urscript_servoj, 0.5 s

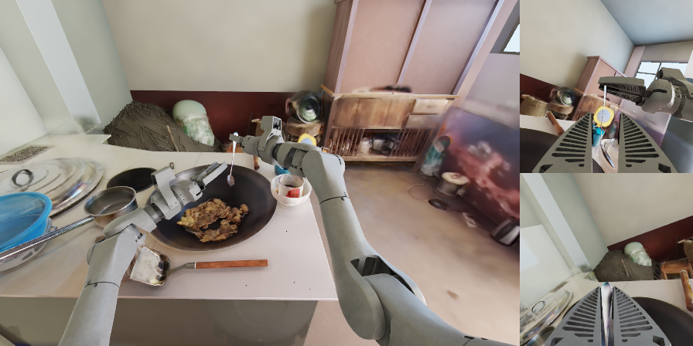R joints -20 10 -8 -89 20 -48 11, 775 115 302, 76 63 -16, 52 -74 -42, 18. L joints 44 9 -15 -88 -28 19 -52, 675 164 238, 76 -63 17, -64 -67 38, 45. Base. Camera 47 23 621, 84 0 -55, 0 -100 2
servoj([-0.3447, 0.1822, -0.1395, -1.5467, 0.3569, -0.8360, 0.1984]) # right
rq_move(216) # right
servoj([0.7718, 0.1517, -0.2675, -1.5377, -0.4974, 0.3273, -0.9141]) # left
rq_move(159) # left
set_base([0.000, 0.000, 0.0000])

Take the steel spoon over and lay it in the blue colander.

servoj([-0.3465, 0.1764, -0.1374, -1.5467, 0.3574, -0.8360, 0.2029]) # right
rq_move(254) # right
servoj([0.7371, 0.1501, -0.2480, -1.4934, -0.4833, 0.3041, -0.9152]) # left
rq_move(158) # left
